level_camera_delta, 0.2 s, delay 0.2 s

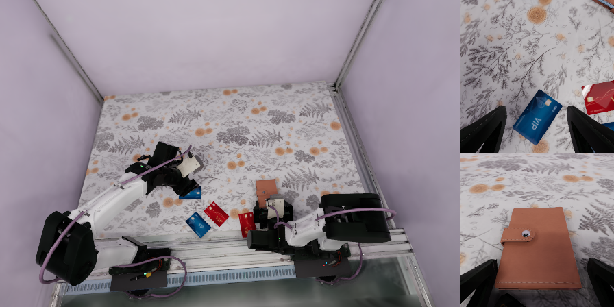R 130 892 294, -5 45 89, 100 -3 7, 92. L -157 817 362, 42 86 30, 59 -1 -81, 64. Camera 912, -2 87 50, 100 2 0

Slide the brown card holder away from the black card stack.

R495508502498500503501 L500500500500500500501
